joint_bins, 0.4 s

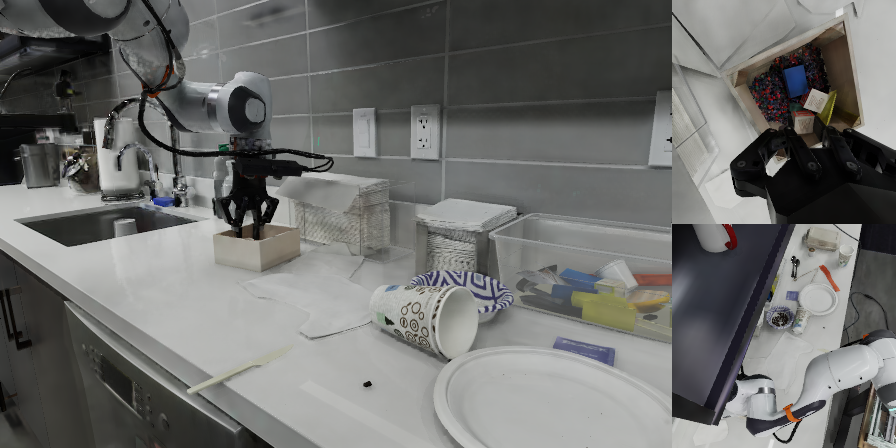R joints 21 39 9 -82 -2 116 -54, 609 340 43, -11 1 -99, -99 12 11, 36. Camera 140 -523 288, 63 75 -22, 76 -65 -3

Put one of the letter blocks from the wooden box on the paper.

128 128 128 128 128 128 128 106
